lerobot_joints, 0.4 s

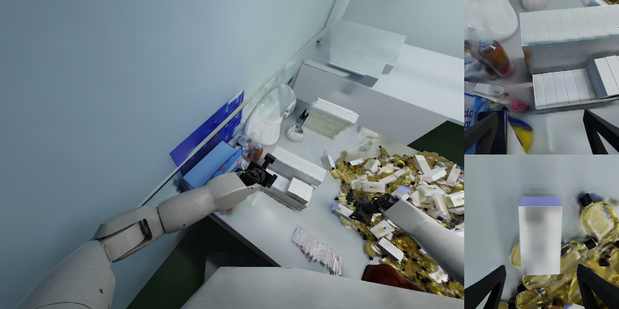R joints 4 -58 27 65 -2 -17 46, 367 -602 91, 7 10 -99, 79 -62 0, 73. L joints 30 27 -71 -96 56 34 -28, 514 -104 272, 54 -45 -71, -64 -77 0, 90. Torso joints -30. Base. Camera 161 61 999, 53 -1 -85, 0 -100 1
{"right_j1.pos": 4.1, "right_j2.pos": -57.9, "right_j3.pos": 26.9, "right_j4.pos": 65.2, "right_j5.pos": -1.6, "right_j6.pos": -16.8, "right_j7.pos": 45.9, "right_grip.pos": 81, "left_j1.pos": 29.5, "left_j2.pos": 27.2, "left_j3.pos": -70.7, "left_j4.pos": -95.9, "left_j5.pos": 56.4, "left_j6.pos": 34.1, "left_j7.pos": -27.7, "left_grip.pos": 100, "t1.pos": -30.0, "forward.pos": 0.0, "left.pos": 0.0, "turn_left.pos": 0.0}

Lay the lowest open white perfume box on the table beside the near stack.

{"right_j1.pos": -1.0, "right_j2.pos": -52.1, "right_j3.pos": 29.7, "right_j4.pos": 57.0, "right_j5.pos": 1.4, "right_j6.pos": -13.4, "right_j7.pos": 45.6, "right_grip.pos": 81, "left_j1.pos": 29.5, "left_j2.pos": 27.2, "left_j3.pos": -70.7, "left_j4.pos": -95.9, "left_j5.pos": 56.4, "left_j6.pos": 34.1, "left_j7.pos": -27.7, "left_grip.pos": 100, "t1.pos": -30.0, "forward.pos": 0.0, "left.pos": 0.0, "turn_left.pos": 0.0}
